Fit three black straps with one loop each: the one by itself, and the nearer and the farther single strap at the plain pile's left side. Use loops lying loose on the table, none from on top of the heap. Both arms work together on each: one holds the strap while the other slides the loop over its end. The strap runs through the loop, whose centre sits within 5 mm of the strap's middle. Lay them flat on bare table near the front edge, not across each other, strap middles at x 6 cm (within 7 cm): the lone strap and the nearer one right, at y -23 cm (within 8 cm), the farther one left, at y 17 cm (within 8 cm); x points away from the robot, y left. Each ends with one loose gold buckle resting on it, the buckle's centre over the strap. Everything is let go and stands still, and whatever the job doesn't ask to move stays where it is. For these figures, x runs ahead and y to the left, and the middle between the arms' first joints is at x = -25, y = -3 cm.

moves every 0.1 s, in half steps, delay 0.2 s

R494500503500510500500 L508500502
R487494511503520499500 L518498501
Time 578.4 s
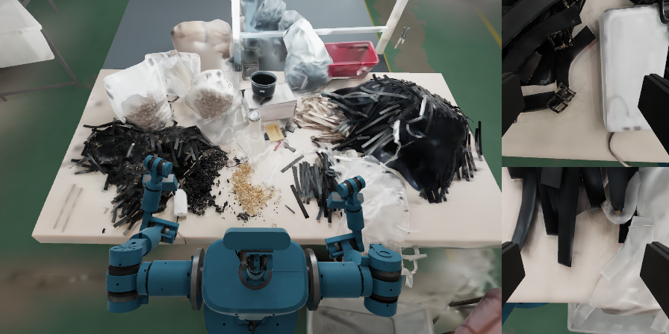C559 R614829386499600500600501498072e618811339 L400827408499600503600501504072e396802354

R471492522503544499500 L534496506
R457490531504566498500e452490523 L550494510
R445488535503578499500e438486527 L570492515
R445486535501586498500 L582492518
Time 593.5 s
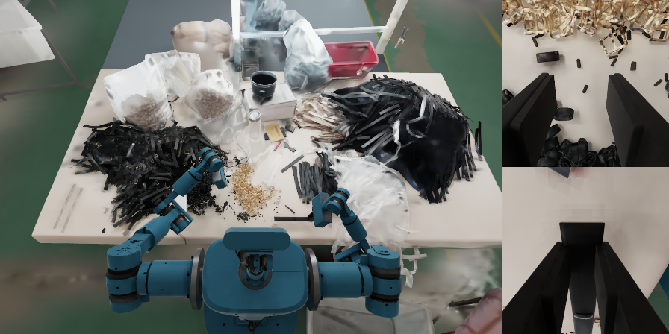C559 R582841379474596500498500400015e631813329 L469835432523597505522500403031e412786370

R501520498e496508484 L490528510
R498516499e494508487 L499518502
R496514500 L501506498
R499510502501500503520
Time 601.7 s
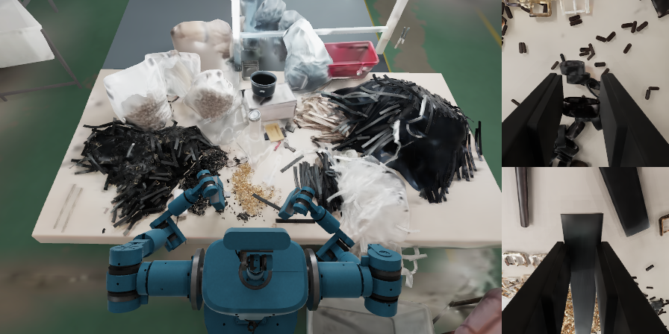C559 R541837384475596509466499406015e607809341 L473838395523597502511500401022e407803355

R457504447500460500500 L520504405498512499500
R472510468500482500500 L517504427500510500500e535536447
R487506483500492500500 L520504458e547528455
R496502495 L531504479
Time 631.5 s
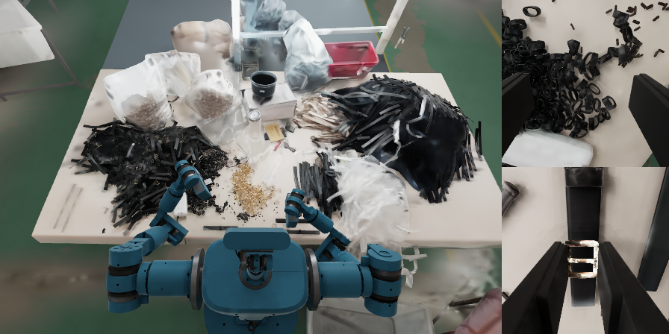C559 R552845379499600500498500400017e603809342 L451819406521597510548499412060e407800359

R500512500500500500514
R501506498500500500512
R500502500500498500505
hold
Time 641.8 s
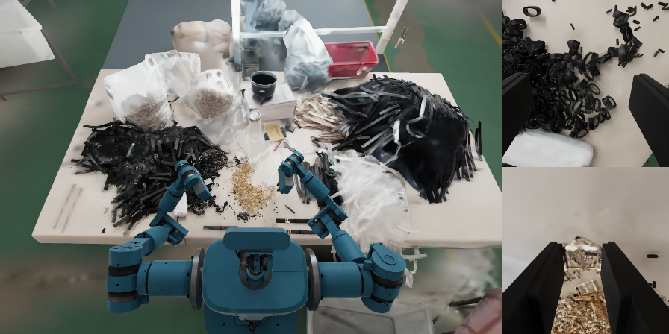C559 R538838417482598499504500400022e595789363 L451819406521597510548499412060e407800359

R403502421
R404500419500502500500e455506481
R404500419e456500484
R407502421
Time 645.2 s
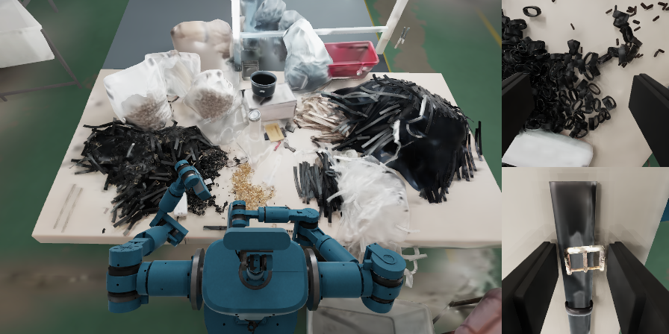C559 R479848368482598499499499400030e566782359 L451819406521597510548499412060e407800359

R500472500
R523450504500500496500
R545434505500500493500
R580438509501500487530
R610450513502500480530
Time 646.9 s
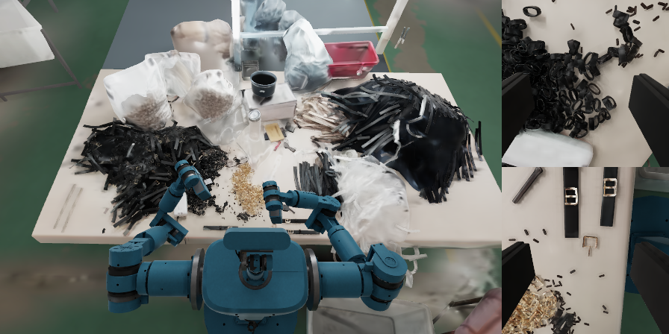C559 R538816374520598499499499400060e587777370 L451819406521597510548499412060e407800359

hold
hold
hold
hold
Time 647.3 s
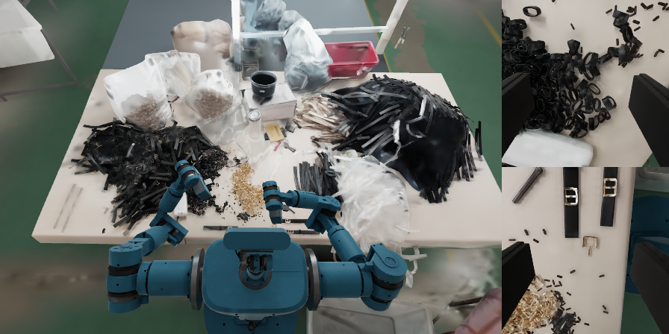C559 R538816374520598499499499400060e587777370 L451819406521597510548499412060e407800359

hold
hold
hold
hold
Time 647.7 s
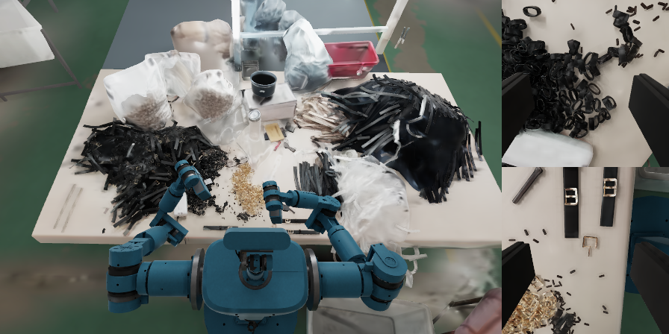C559 R538816374520598499499499400060e587777370 L451819406521597510548499412060e407800359

hold
hold
hold
hold
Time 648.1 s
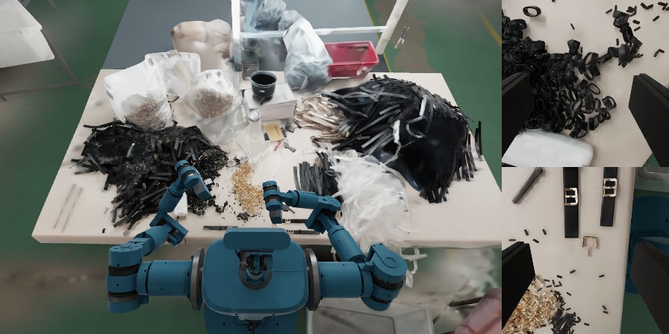C559 R538816374520598499499499400060e587777370 L451819406521597510548499412060e407800359

done
